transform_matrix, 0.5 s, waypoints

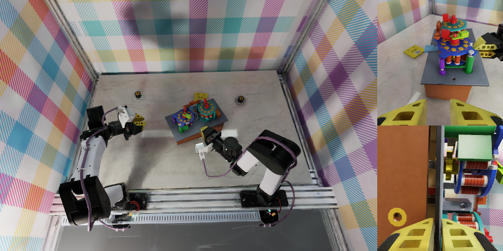R 294 -51 111, 78 62 -12, 8 9 99, 6. L 288 209 212, 44 -84 -31, -88 -47 1, 19. Camera -162 21 959, 49 -1 -87, -2 -100 -1
right matrix: -0.627 0.080 0.775 0.294 0.779 0.093 0.620 -0.051 -0.023 0.992 -0.121 0.111; gripper: 0.006
left matrix: 0.149 -0.884 0.443 0.288 -0.270 -0.468 -0.842 0.209 0.951 0.006 -0.308 0.212; gripper: 0.019

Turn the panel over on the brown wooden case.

right matrix: -0.625 0.071 0.778 0.292 0.781 0.031 0.624 -0.052 0.020 0.997 -0.075 0.153; gripper: 0.000
left matrix: 0.147 -0.883 0.446 0.288 -0.269 -0.469 -0.841 0.209 0.952 0.004 -0.307 0.211
